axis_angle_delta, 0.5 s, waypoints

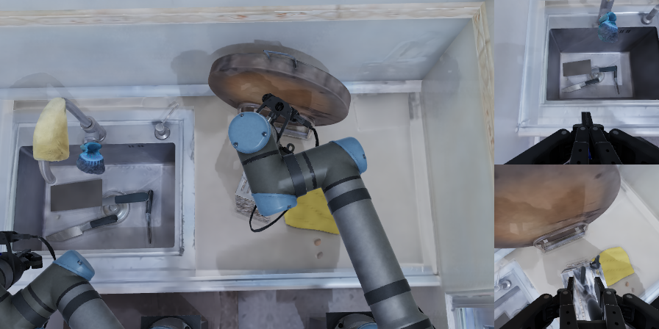R 470 -19 322, 20 -19 -96, -59 -80 4, 33. L 233 569 227, 34 0 -94, 0 -100 0, 0. Camera 109 41 1594, 24 0 -97, -2 -100 0

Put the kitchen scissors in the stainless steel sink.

right position: 0.8 -0.7 -3.8; rotation: -0.20 0.98 -0.07 0.2; gripper: 3.0
left rotation: -0.08 0.78 0.62 0.1
